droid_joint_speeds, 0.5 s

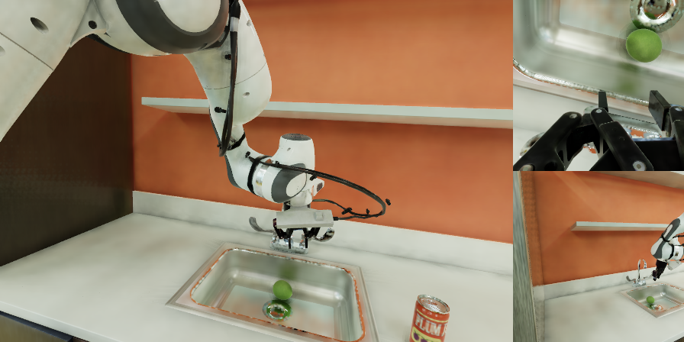R joints -42 32 17 -111 -4 161 -44, 645 -293 93, 35 -5 -94, -25 96 -14, 41. Camera -72 -363 427, 95 28 -17, 29 -95 6

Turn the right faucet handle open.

[-0.17, 0.08, 0.15, 0.30, -0.13, -0.15, -0.70, 0.52]
